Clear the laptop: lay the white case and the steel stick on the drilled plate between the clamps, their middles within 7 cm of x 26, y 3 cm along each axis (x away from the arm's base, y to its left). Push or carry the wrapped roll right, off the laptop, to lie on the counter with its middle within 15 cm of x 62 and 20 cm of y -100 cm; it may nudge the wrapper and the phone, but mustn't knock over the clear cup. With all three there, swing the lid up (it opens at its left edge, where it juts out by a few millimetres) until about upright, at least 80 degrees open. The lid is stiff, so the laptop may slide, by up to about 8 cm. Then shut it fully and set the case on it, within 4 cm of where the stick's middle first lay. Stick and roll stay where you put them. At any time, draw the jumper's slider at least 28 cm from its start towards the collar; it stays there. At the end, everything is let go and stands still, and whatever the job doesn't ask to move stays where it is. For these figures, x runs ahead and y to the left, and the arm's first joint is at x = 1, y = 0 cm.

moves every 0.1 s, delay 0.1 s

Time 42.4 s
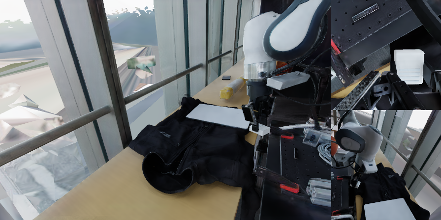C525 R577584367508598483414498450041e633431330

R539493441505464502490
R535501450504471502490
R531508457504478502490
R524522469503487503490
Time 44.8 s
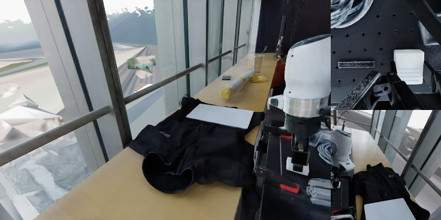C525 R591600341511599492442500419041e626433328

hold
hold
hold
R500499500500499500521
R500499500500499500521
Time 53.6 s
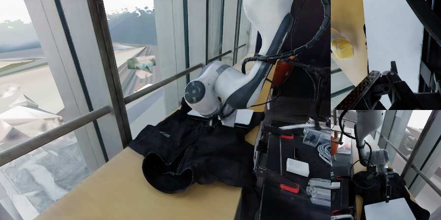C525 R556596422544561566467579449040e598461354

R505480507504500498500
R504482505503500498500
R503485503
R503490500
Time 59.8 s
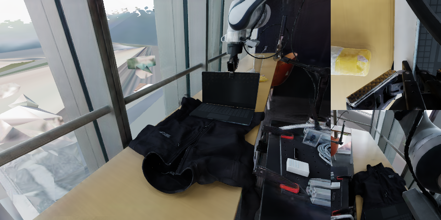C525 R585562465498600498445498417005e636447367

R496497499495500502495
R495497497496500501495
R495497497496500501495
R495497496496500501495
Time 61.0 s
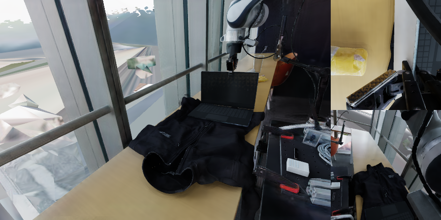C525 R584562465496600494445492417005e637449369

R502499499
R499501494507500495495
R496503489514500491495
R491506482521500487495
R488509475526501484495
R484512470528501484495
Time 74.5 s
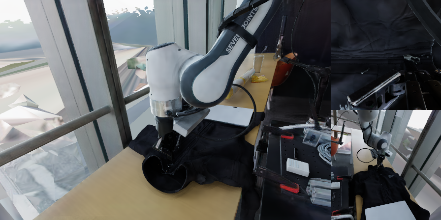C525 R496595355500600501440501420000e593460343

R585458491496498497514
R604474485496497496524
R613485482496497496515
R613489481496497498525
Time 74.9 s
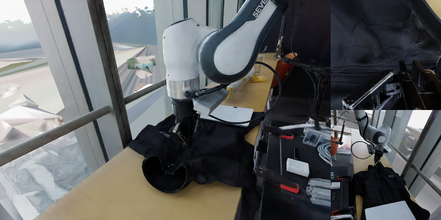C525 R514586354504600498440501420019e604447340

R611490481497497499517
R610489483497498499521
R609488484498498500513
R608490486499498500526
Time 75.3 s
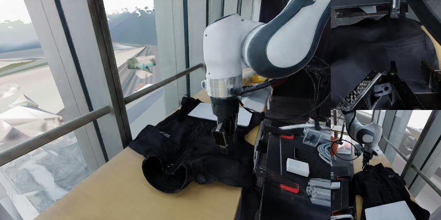C525 R544586348510599492440500420045e618437333

R607492487500498500517
R597498490501498501516
R587504493502498503509
R570510498503498504500
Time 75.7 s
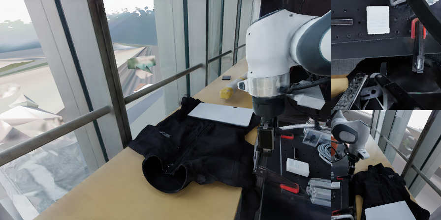C525 R571586342514598489441499419068e631431324

R557513501503499504500
R541511503503499504500
R528508503502499504500
R517502504502499504500
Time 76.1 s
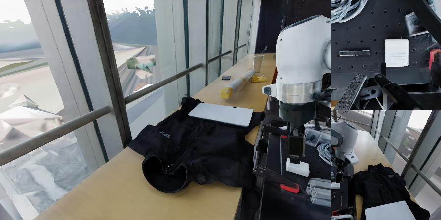C525 R587591340514598489441500419068e636429320

R511499505502499503500
R507498505502499503500
R506497505502499503500
R506497505502499503500
R506497505502499503500
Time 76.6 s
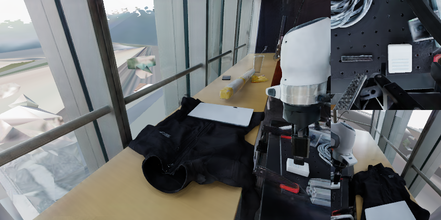C525 R589592340514599490441500419068e636429320

R506497505502499503500
R505497504
R504497503
R502498502
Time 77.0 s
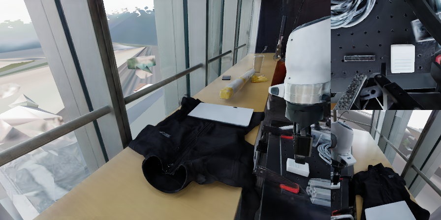C525 R590591341511599491442499419068e637429319

hold
hold
hold
hold
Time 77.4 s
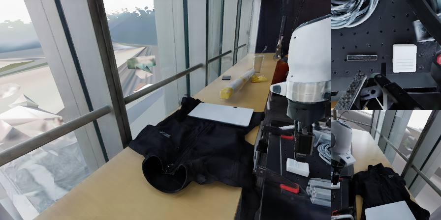C525 R590591341511599492442500419068e639429318

hold
hold
hold
R499502499
R499502499
R499502499
R499501499
R499501499
R498501500
R498501500
R498500500
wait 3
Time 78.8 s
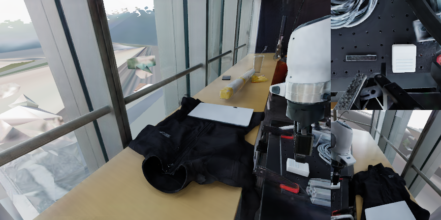C525 R590591341511599491442499419068e638429318

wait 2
R501506499
R501511499500499500500
R502518498
R503522498
R503522499
R502518498500499499500
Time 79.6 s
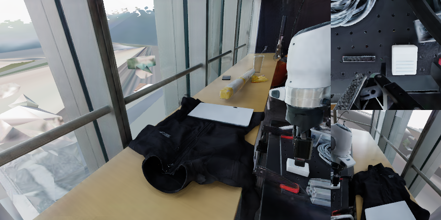C525 R590595341510599492443499418068e633430322

R501515499
R499513500
R499512501
R500510501
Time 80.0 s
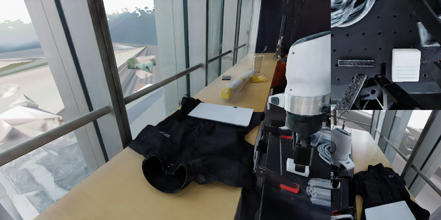C525 R591600341511599491445499417068e628432328

R500508500
R500507500
R499505499
R499503499
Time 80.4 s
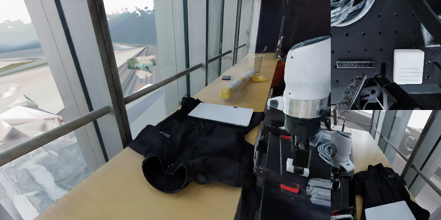C525 R591601341511599491444498417068e626433331

R499502498
R499501498
R499499498501501500460
R499497499501501500460
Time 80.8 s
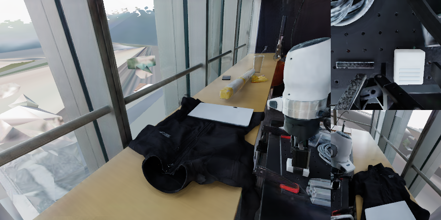C525 R591602341511599491444498417066e625434332

R500497499501501500460
R500497499501501500460
R500497499501501500460
R500497499501501500460
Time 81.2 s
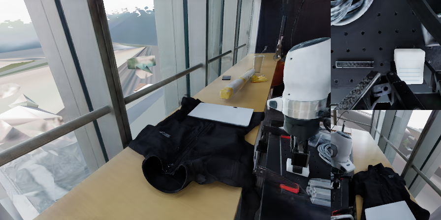C525 R590602341511599491444498417042e625434332

R501497499501501500460
R501497499501501500460
R501497499
R501497499
R501497499
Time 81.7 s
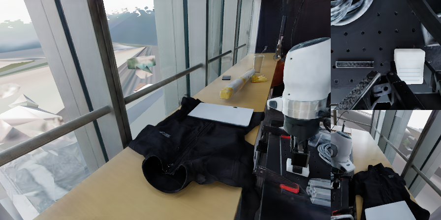C525 R590602341511599491444498417042e625434332

R501497499
R501497499
R501497499
R502497500
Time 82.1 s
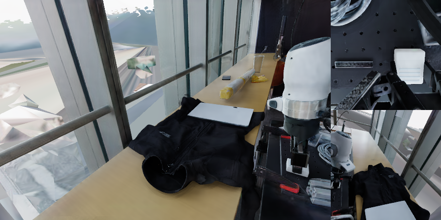C525 R590602341511599491443499418042e625434331

R502498500
R502499500
hold
hold
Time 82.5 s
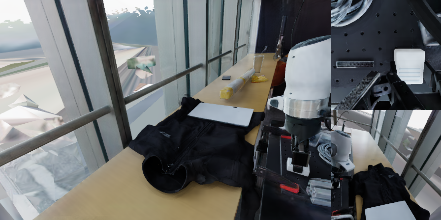C525 R590601341510599492443499418042e626433330

R500496501
R500491502
R500477506
R501465510
R500454522
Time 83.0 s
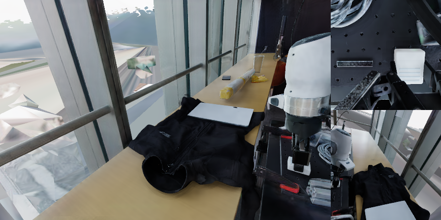C525 R590599341511599491443499418042e629432327

R499446531
R497453553
R495463570
R495478585
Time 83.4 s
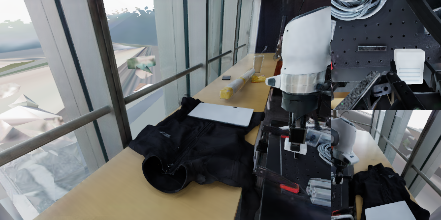C525 R590585350511599493442501418042e642428316

R495492592497498500490
R494502594496498499490
R491509594495498498490
R489513594495498498490
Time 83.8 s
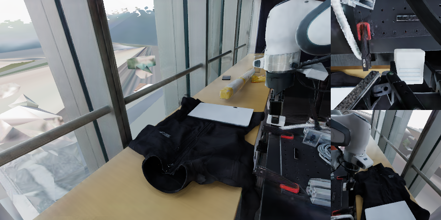C525 R589578376510599496442502419042e642429321

R488516595495498498490
R489517596495498499490
R490517597495497499490
R491518598495497499490
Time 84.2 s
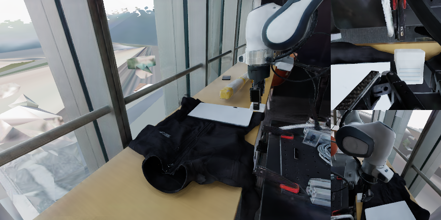C525 R587577402510599496441502419042e636432337

R491519598495497499490
R492526591496497499490
R492533585496497499490
R495547565496497498490
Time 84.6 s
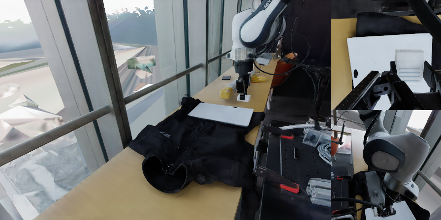C525 R585577428510599495441502419042e630439352

R496557548496497498490
R498558530496497499490
R499553519496497499490
R500544515497497500490
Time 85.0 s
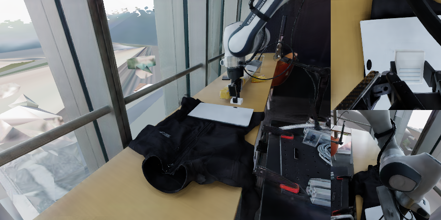C525 R583588440511599493441501419042e625448364

R501537513499497501490
R502530512500497501490
R503526511500497501490
R503522510
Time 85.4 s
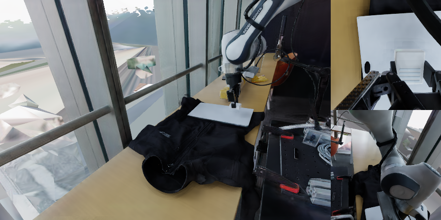C525 R583594441512599492442500419042e623452368

R503520510
R503518509
R503518509
R503518508
R504519508
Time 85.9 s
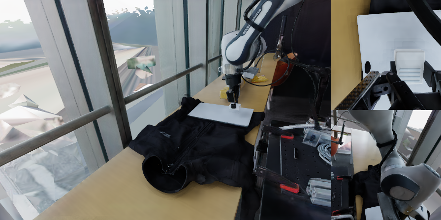C525 R583595441512599492442500419042e623453369

R503517507
R502513506
R500507504
R499501502
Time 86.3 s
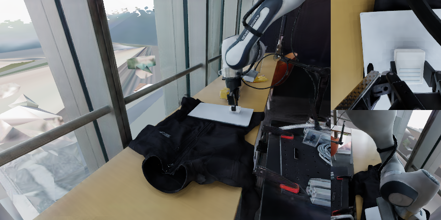C525 R584599443512599492444500417042e622455371

R499497500
R499496498
R500496497
R500497496
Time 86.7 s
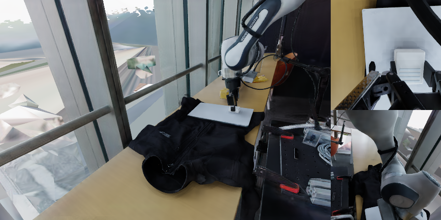C525 R583600444511599492444500417042e622456371

R500497496
R500497496
R500497496
R501497496
R501497497
R502498496
R502499497
R501500497
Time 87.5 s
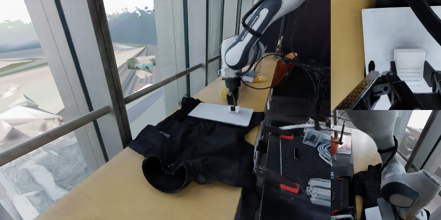C525 R583599444511599492444500417042e622456371

hold
hold
hold
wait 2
R500500500499501500523
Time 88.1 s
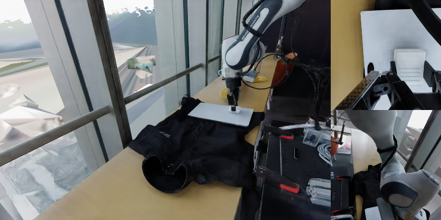C525 R584599443511599492444500417042e622456371

R500500500500500500523
R500500501500500500523
R500500500500500500515
R500500500500500500506
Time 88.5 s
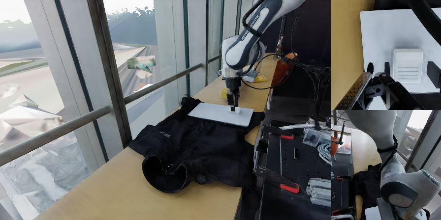C525 R584599443511599492443500418061e622456371

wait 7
R500493500
R500485500
R500469499
R501454498
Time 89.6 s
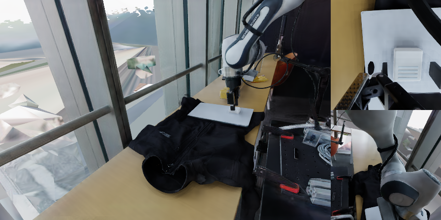C525 R584597443511599492443500418064e623454370

R501448494
R502448491
R503460489
R503473489
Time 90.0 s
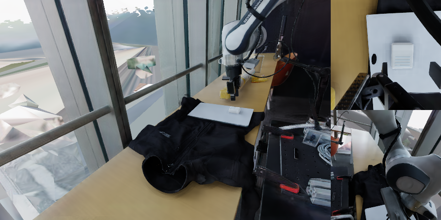C525 R583583443511599492443500418064e626448364

R503487492
R503496495
R502501497
R501502498
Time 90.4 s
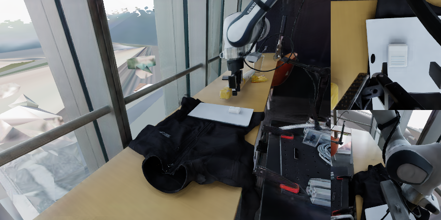C525 R583577441511599492443500418064e627445360

hold
hold
hold
hold
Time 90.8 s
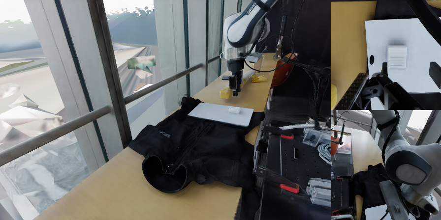C525 R584578440511599492443499418064e627445360

hold
hold
hold
hold
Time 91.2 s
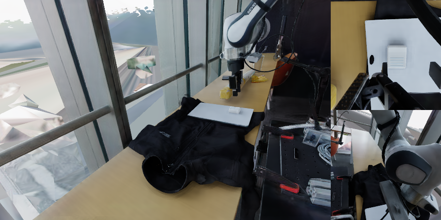C525 R584578440511599492443499418064e627445360

hold
hold
hold
hold
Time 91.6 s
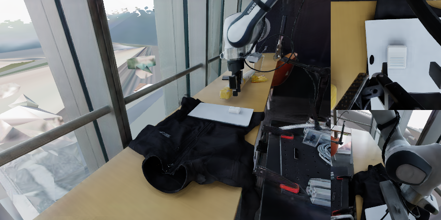C525 R584578440511599492443499418064e627445360

hold
hold
